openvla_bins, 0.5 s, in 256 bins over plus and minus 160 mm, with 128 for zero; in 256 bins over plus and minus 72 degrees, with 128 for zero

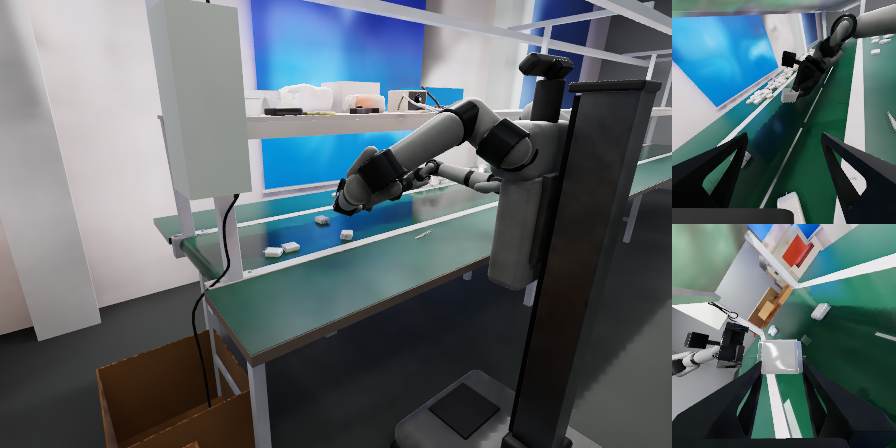R 176 -128 1406, -91 28 -32, -14 51 85, 47. L 88 -107 1246, 33 -16 93, 88 41 -25, 89. Camera 442, 0 -95 -31

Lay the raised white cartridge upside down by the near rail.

117 115 77 84 115 148 7 142 108 137 157 138 132 255
